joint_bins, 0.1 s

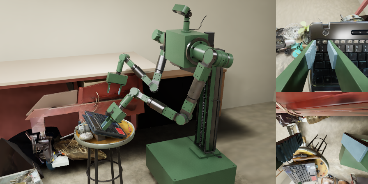R joints 115 -106 -57 -119 -20 117 47, 394 -398 128, 28 1 -96, -96 -3 -28, 86. L joints -106 -99 141 -91 29 81 -55, 596 117 105, 70 3 -71, 6 -100 1, 25. Camera 938 1681 909, -32 -88 -34, -94 34 0

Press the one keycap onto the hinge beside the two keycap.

128 128 128 128 128 128 128 255 128 128 128 125 127 131 129 90
